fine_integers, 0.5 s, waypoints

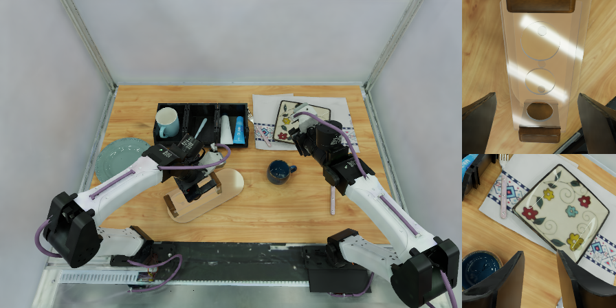R 325 -194 228, 86 28 -42, 43 -84 32, 31. L 200 152 115, 21 -28 -94, -86 -51 -4, 83. Camera -167 10 952, 50 2 -86, 1 -100 -1
32542,-19399,22844,24754,8681,16717,3147,19969,15175,11529,25684,-14767,4963,8313

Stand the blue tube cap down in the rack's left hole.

35712,-7927,17372,18223,15681,17227,3058,22607,25432,14384,28306,-8753,5499,4364
